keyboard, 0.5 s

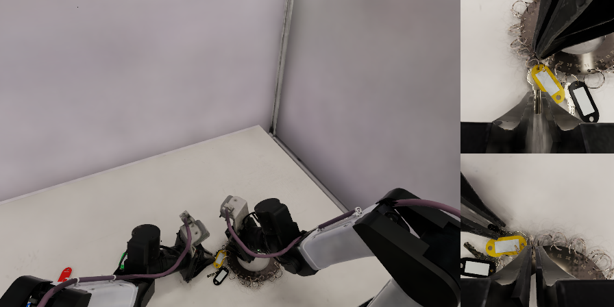R -1 679 413, -74 51 43, 50 -1 87, 6. L -49 692 389, 81 33 49, 53 -3 -85, 6. Camera 714, 0 66 75, 100 0 0

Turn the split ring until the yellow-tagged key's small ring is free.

R> s1 x6 L> r1 x6
